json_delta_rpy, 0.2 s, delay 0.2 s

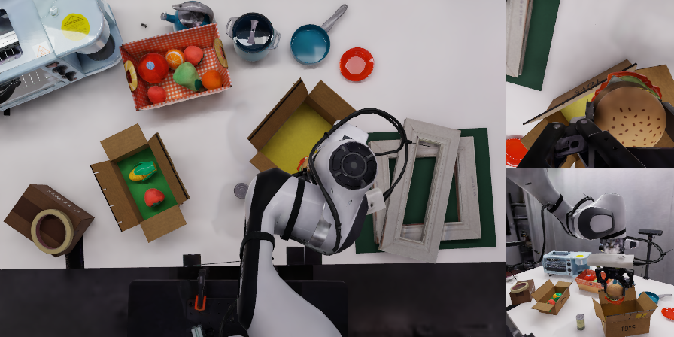R 485 -180 245, 2 -2 -100, -32 95 -3, 66. Camera 441 -23 1165, 6 -2 -100, 0 -100 2

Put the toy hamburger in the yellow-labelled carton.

{"arm": {"position": {"x": 24.9, "y": -2.7, "z": -11.2}, "rotation": {"roll": -0.1, "pitch": 0.1, "yaw": 3.4}, "grip": 0.29}}
